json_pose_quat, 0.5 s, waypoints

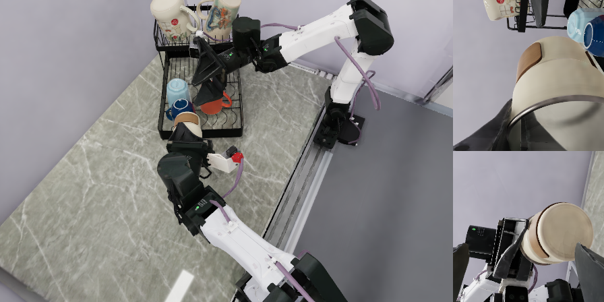R 344 -22 300, 49 87 -3, 10 -10 -99, 86. L 318 86 285, 35 -93 -10, -14 5 -99, 9. Camera 32 390 862, 25 -44 -86, -88 -47 -1
{"right": {"position": [0.344, -0.022, 0.300], "rotation": [0.658, -0.706, 0.136, -0.223], "gripper": 0.086}, "left": {"position": [0.318, 0.086, 0.285], "rotation": [0.082, -0.174, 0.721, -0.666], "gripper": 0.009}}

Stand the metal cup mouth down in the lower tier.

{"right": {"position": [0.336, -0.019, 0.283], "rotation": [0.686, -0.696, 0.156, -0.141], "gripper": 0.087}, "left": {"position": [0.323, 0.089, 0.319], "rotation": [0.121, -0.137, 0.705, -0.685], "gripper": 0.000}}
